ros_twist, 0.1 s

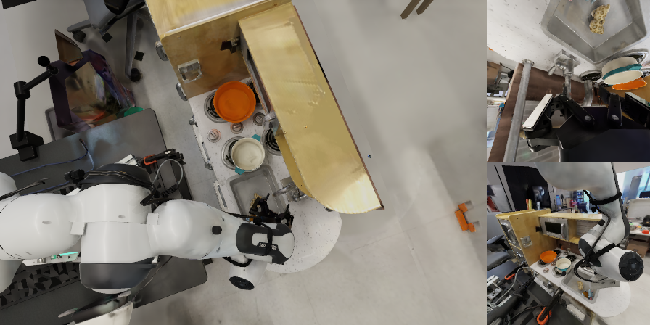R 637 -103 214, 53 53 -66, -70 72 2, 71. Camera 511 -135 1370, 5 16 -99, 96 -30 0

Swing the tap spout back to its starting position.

twist: {linear: {x: 0.022, y: 0.017, z: -0.029}, angular: {x: -0.02, y: 0.00, z: -0.04}}
gripper: {position: 0.066}
